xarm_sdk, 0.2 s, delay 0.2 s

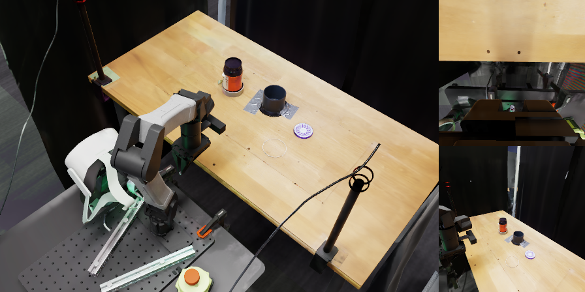R 138 70 81, -4 -1 -100, 8 -100 0, 9. Camera -297 -553 1137, 43 45 -78, 73 -69 0
arm.set_servo_cartesian([137.8, 70.4, 80.5, 179.8, 2.4, 4.3])
arm.set_gripper_position(100)

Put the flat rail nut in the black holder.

arm.set_servo_cartesian([271.8, 97.3, 107.5, 178.7, -10.6, 2.4])
arm.set_gripper_position(0)
